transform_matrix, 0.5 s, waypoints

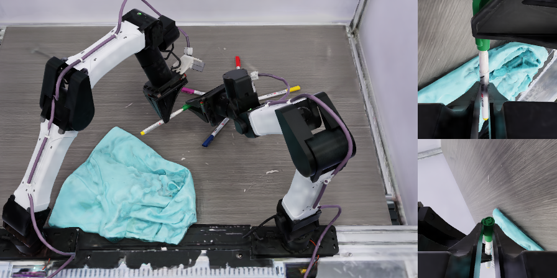R 337 -69 111, 67 54 -52, -41 -32 -86, 13. L 299 -2 114, -33 -39 -86, -69 -52 50, 9. Camera -422 -101 1070, 56 -1 -83, -1 -100 0
right matrix: 0.624 -0.407 0.666 0.337 -0.781 -0.320 0.536 -0.069 -0.006 -0.856 -0.518 0.111; gripper: 0.013
left matrix: 0.645 -0.689 -0.332 0.299 -0.759 -0.523 -0.389 -0.002 0.095 0.502 -0.860 0.114; gripper: 0.009

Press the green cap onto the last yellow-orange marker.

right matrix: 0.707 -0.401 0.583 0.293 -0.705 -0.334 0.625 -0.022 -0.056 -0.853 -0.519 0.114; gripper: 0.000
left matrix: 0.629 -0.733 -0.258 0.317 -0.745 -0.474 -0.469 -0.021 0.222 0.488 -0.844 0.117; gripper: 0.000
